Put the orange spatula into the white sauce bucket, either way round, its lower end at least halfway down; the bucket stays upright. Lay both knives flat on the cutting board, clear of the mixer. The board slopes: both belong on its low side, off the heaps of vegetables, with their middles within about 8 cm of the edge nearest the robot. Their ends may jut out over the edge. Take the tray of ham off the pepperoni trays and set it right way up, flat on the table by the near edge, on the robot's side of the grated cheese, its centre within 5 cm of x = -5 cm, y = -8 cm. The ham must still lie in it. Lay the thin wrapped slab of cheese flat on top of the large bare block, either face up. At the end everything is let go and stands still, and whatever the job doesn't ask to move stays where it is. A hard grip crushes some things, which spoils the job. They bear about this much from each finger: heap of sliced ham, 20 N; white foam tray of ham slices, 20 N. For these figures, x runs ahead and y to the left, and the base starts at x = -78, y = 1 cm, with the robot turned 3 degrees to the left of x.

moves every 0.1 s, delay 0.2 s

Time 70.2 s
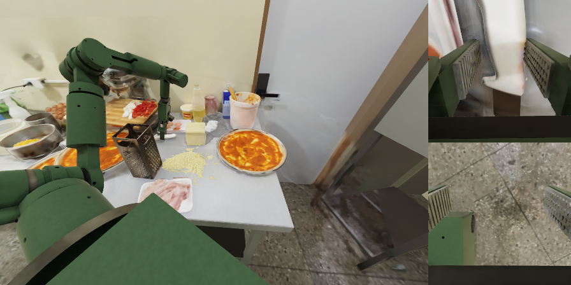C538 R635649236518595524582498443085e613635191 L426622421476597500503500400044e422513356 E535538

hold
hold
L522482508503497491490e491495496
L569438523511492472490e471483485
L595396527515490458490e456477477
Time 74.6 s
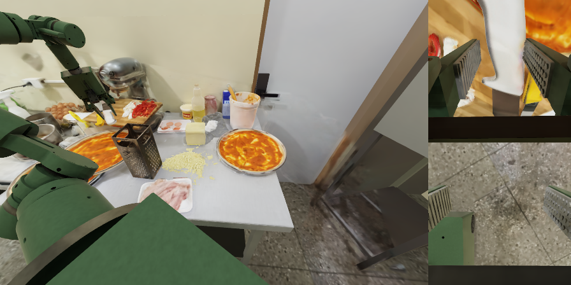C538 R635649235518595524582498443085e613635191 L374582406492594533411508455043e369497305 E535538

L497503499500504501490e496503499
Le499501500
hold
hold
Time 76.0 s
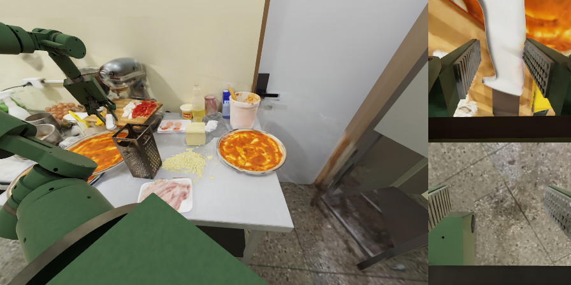C538 R635649235518595524582498443085e613635191 L373589408493594533408507461043e367499306 E535538

L501507503
L501508503
L501504502500501500514
L501501500500501500514
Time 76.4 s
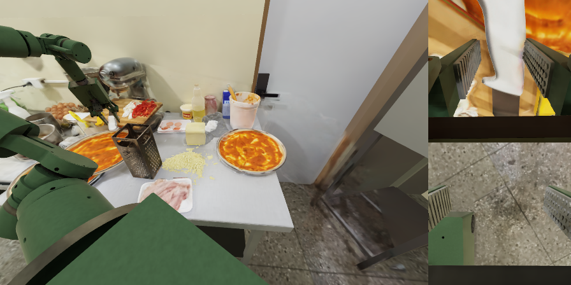C538 R635649235518595524582498443085e613635191 L374592409493594533408506461043e367499308 E535538

L500500500500500500512
hold
hold
hold
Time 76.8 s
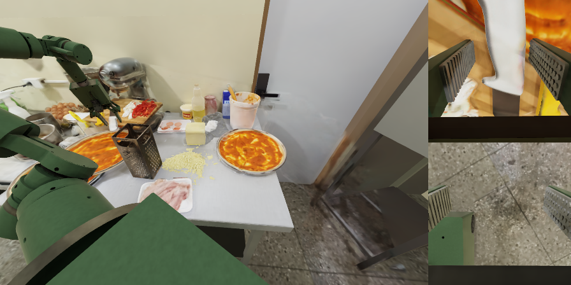C538 R635649235518595524582498443085e613635191 L374592409493594533408506462055e367499308 E535538

hold
L500494499
L500488499
L500487499
L500489499
L499488499500500500530
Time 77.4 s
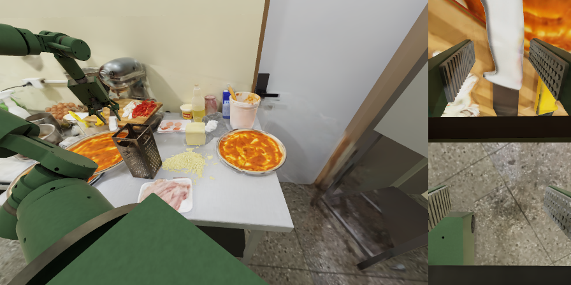C538 R635649235518595524582498443085e613635191 L374587409493594532408506462055e367499308 E535538

L499487499500500500530
L500487499500500500521
L500487499500500500505
L500487499
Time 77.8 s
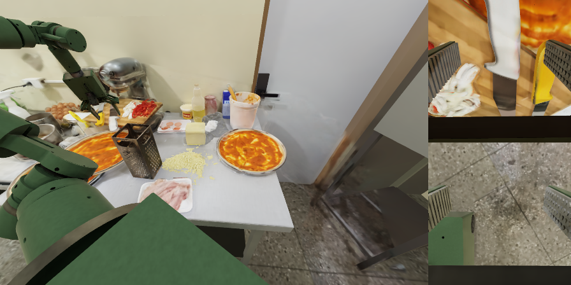C538 R635649235518595524582498443085e613635191 L374582408493594532408506462084e368498307 E535538

L500486499
L499486499
L499489499
L500495500
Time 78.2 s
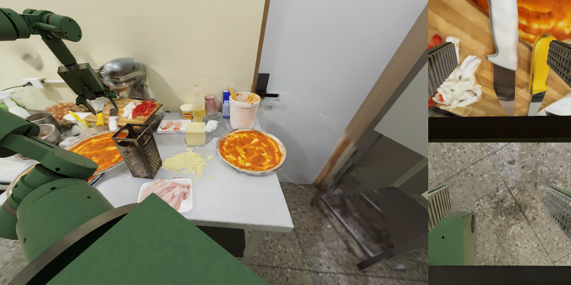C538 R635649235518595524582498443085e613635191 L373576408493594532408506462084e368498306 E535538

hold
hold
hold
hold
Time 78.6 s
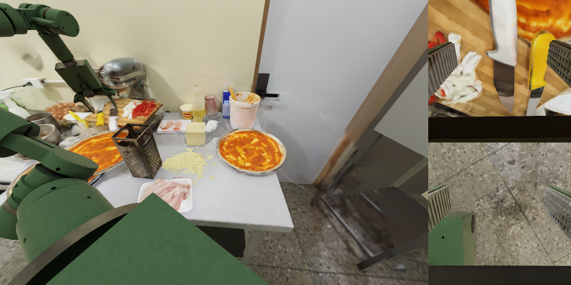C538 R635649235518595524582498443085e613635191 L373575408493594532408506462084e368498306 E535538

hold
hold
hold
hold
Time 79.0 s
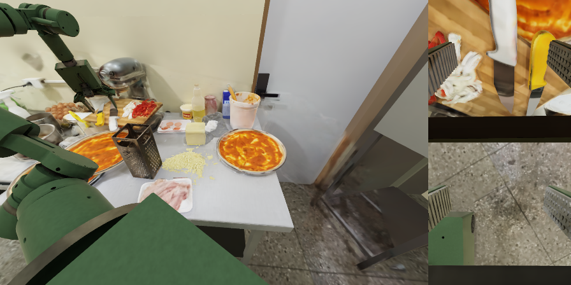C538 R635649235518595524582498443085e613635191 L373575408493594532408506462084e368498306 E535538

hold
hold
hold
hold
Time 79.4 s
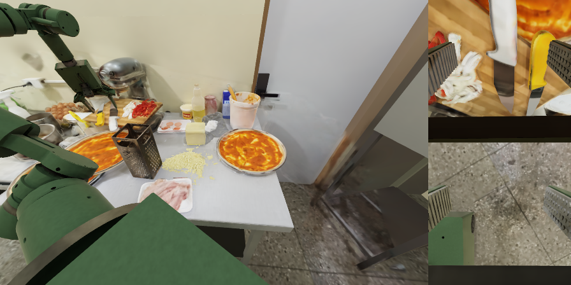C538 R635649235518595524582498443085e613635191 L373575408493594532408506462084e368498306 E535538

hold
hold
hold
hold
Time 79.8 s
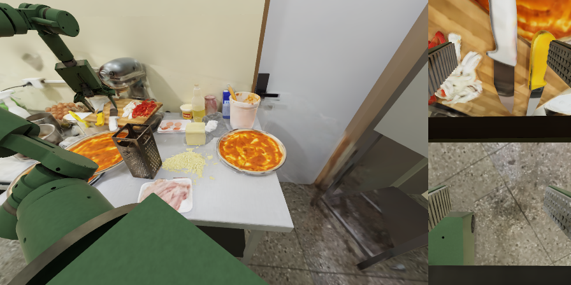C538 R635649235518595524582498443085e613635191 L373575408493594532408506462084e368498306 E535538

done
